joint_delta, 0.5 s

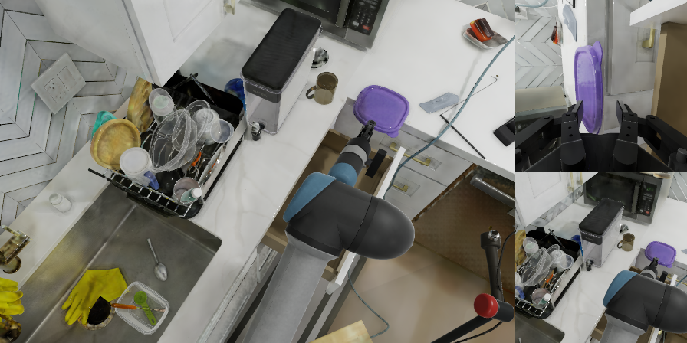R joints -227 -25 87 -219 -93 91, 656 -535 12, 59 -72 -38, -24 29 -93, 44. Camera 162 31 1048, 42 -15 -90, -35 -94 0

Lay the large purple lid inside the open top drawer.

R498527435538500497499
